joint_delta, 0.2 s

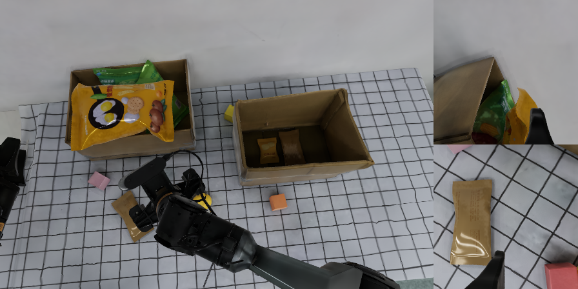R joints 64 123 -114 -15 62 34, 294 144 159, 36 24 -90, 54 -84 -1, 99. L joints 43 83 -38 63 -53 -114, 378 418 256, 99 -8 -13, 9 -36 93, 42. Camera 176 45 759, 35 -3 -93, -6 -100 1

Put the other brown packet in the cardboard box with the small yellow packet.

R522556461488484516501 L500500500500500500501
